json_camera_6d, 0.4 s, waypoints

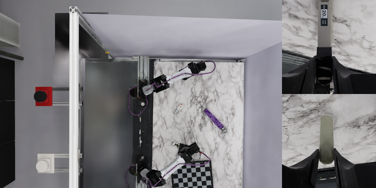R 300 400 1879, 20 6 98, -22 98 -1, 28. L 303 -137 1872, -2 2 100, 49 87 -1, 28. Camera 1995, -3 0 -100
{"right": {"position": [0.300, 0.400, 1.879], "rotation": [0.955, 0.210, -0.209, -0.218, 0.976, -0.012], "gripper": 0.028}, "left": {"position": [0.303, -0.137, 1.872], "rotation": [0.872, -0.490, 0.024, 0.490, 0.872, -0.008], "gripper": 0.028}}

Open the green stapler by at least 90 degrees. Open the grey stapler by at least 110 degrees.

{"right": {"position": [0.300, 0.401, 1.878], "rotation": [0.955, 0.208, -0.210, -0.215, 0.977, -0.011], "gripper": 0.067}, "left": {"position": [0.305, -0.137, 1.872], "rotation": [0.872, -0.490, 0.015, 0.490, 0.872, -0.015], "gripper": 0.067}}
